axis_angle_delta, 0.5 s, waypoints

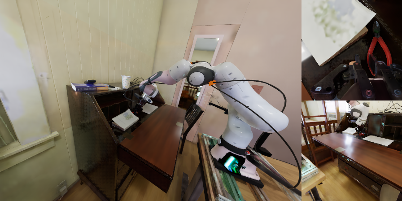R 731 -83 25, 28 40 -87, 79 -61 -3, 24. Camera 348 584 438, 32 -89 -32, -91 -39 16

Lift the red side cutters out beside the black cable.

position: 1.2 -0.2 -1.0; rotation: -0.21 -0.88 -0.42 1.8; gripper: 2.4
